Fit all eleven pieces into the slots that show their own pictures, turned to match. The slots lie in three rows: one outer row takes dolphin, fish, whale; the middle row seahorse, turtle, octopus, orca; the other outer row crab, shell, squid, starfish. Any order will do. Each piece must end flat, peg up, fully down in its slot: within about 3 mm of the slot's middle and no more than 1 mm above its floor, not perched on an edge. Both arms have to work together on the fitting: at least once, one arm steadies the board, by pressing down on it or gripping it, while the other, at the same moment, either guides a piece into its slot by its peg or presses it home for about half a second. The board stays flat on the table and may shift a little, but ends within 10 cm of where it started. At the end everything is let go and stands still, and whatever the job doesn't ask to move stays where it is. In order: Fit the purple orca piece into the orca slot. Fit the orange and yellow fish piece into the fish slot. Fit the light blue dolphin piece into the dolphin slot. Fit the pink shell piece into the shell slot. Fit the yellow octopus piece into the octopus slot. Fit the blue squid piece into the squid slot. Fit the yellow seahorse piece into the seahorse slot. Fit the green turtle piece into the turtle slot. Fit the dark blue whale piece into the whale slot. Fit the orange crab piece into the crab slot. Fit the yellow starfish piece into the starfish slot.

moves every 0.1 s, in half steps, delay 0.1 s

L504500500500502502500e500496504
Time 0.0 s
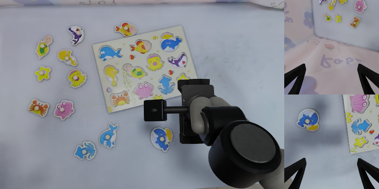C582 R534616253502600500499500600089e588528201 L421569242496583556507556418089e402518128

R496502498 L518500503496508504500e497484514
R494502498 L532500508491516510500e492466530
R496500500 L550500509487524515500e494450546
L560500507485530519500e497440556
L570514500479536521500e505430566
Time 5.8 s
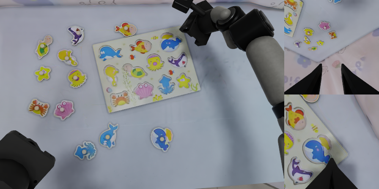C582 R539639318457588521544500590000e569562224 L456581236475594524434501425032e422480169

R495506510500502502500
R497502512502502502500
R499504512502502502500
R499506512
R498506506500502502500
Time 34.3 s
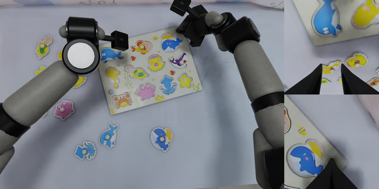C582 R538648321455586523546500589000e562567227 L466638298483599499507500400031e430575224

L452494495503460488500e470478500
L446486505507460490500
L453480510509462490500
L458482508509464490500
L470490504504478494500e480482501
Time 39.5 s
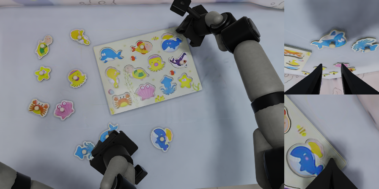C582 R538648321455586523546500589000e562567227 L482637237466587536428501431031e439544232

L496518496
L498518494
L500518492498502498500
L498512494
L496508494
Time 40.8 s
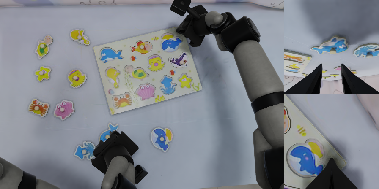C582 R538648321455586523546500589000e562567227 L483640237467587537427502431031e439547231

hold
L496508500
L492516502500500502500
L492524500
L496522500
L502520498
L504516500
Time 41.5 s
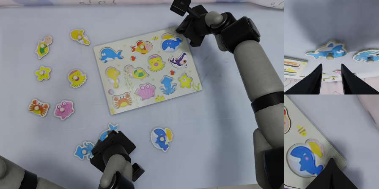C582 R538648321455586523546500589000e562567227 L481644237465586537428501431031e439549231

L502512500
L504512498
L502514498
L500512498
L502506500
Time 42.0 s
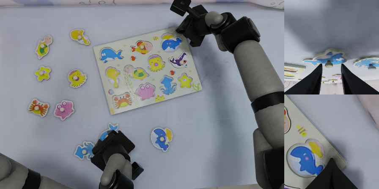C582 R538648321455586523546500589000e562567227 L480647237465586537428500431031e439552230

hold
hold
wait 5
L512498501
L522496501
L516496499
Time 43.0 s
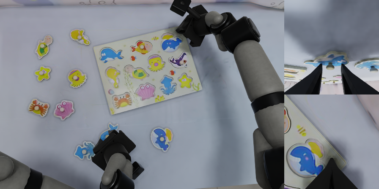C582 R538648321455586523546500589000e562567227 L482648237466586538427501432031e439553230

L504498498
L496500498498498502476
L494500498498498502476
L494500500498498502488
hold
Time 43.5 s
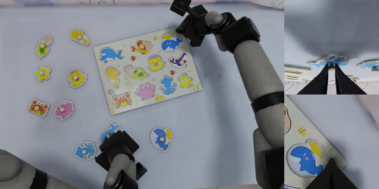C582 R538648321455586523546500589000e562567227 L483648237466586538427501432011e441553231

hold
hold
L498486500
L498474500
L499458516502506500500
L500452532502514498500
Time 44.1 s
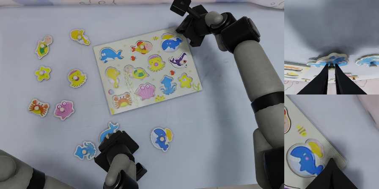C582 R538648321455586523546500589000e562567227 L483645237466586537426500432011e440550231

L497464556502524500500
L494482574504532500500
L492494578504534500500e441474485
L490496582504534500500e447478483
L488498581504532500500
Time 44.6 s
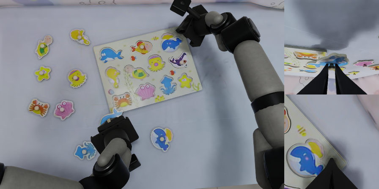C582 R538648321455586523546500589000e562567227 L484639250476587544411499454011e430541230

L490498578502534500500
L494496580502534498500
L494496580504534500500
L494496580504534500500
L500494578502536498500
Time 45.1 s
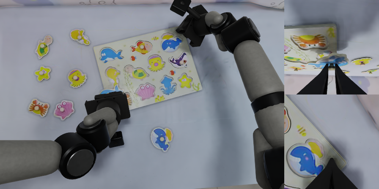C582 R538648321455586523546500589000e562567227 L483640268491587549401499483011e425535228

L500492580504536498500
L498494578504536500500
L500496574502536500500
L508494573502538498500e516508509
L508498569502536498500e517514511
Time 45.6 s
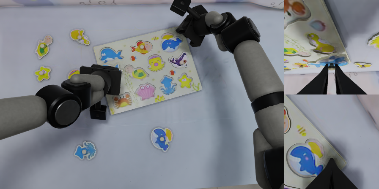C582 R538648321455586523546500589000e562567227 L482639287507586550401500515011e427532228

L503506556500528498500
L506512532498522500500
L511516521498516498500
L511518517500512498500
L505522512500510498500
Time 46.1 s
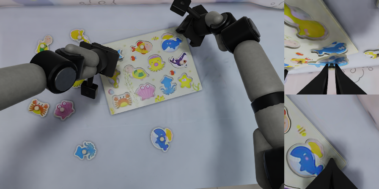C582 R538648321455586523546500589000e562567227 L482640299517586549406500534011e432535231

L506520506500508500500
L506514506500506500500
L508514502
L506514502
L504516498
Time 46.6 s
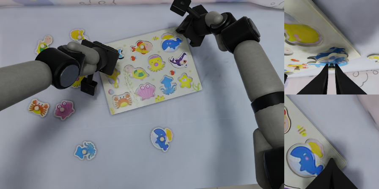C582 R538648321455586523546500589000e562567227 L482645301519586548408499538011e434539232

L506512498
L506506500
L504500500
L504498502
L504498500
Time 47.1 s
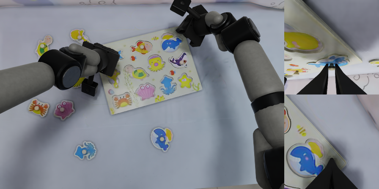C582 R538648321455586523546500589000e562567227 L482647301519586548408499538011e435541232

L504498500
hold
hold
hold
L500502500500506496500
L500506500498510494500
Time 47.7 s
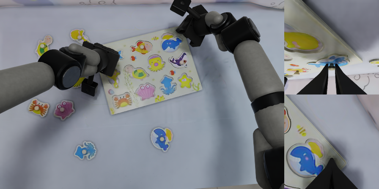C582 R538648321455586523546500589000e562567227 L482647301520586547408500539011e435541232

L498506502498506496500
L496504504
L502502506
L508502506
R498502498 L504504504
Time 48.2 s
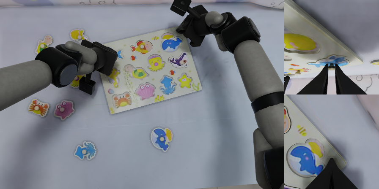C582 R539648321455586524546500589000e562567227 L482647302524585546410502543011e435542232

R498502498 L500506502
R496502498 L498506500
R496502498 L498506498
R498502498 L500506498
R498502498 L500506498
R498502498 L500506498
L498506498
L500506498
L498506498
L500500502500500500522
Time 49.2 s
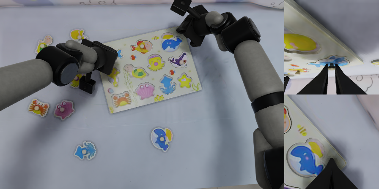C582 R539648321455586524546500589000e562567227 L482647302524586546410502543011e435542232

L500494504500500498522
L500480502500500498515
L498466502
L490450493502490502500
L477440487502480504500
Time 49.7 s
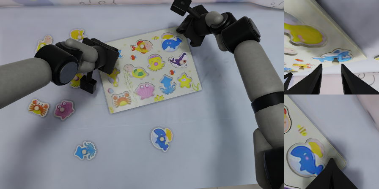C582 R539648321455586524546500589000e562567227 L484644302526585546410504543031e434540232

L465456476500470504500
L457472476502462502500
L456492466500460502500
L456504458498460504500
L458506460498460504500
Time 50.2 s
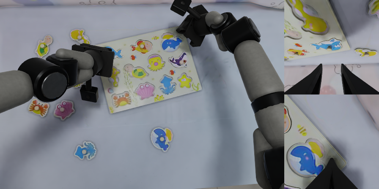C582 R539648321455586524546500589000e562567227 L478635296512585552401504516031e425531228

L460506458498460502500
L460508456496460502500
L460508456496460504500
L460508456496460504500
L462506454496460502500e473514487
